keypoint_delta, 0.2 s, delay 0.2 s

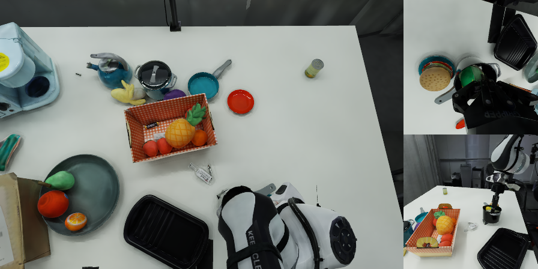R 91 702 -9, -37 92 12, -93 -37 -3, 4. Camera 782, 0 96 29, 100 0 0

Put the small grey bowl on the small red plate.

R479421502546507504552518504
